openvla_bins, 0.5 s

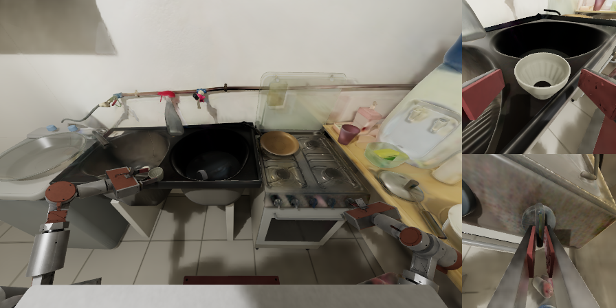R 582 246 748, 18 0 98, 92 -36 -16, 9. L -397 102 771, 65 -15 74, 71 47 -53, 84. Base. Camera 657, 0 -75 -66

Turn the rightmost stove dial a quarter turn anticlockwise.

130 127 127 125 152 24 12 146 124 147 128 128 128 255 128 128 128
